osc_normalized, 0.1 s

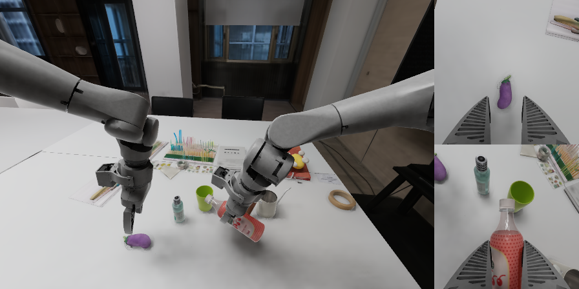R 457 -17 108, 36 17 -91, 82 -53 22, 65. L 414 292 120, 0 24 -97, 100 0 0, 67. Base. Camera 43 25 618, 87 0 -50, 0 -100 1

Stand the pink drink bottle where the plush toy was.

[0.000, -0.017, 0.037, 0.079, -0.095, -0.028, -0.01, 0.000, -0.003, 0.002, 0.000, 0.000, 0.000, -0.13, 0.000, 0.000, 0.000]
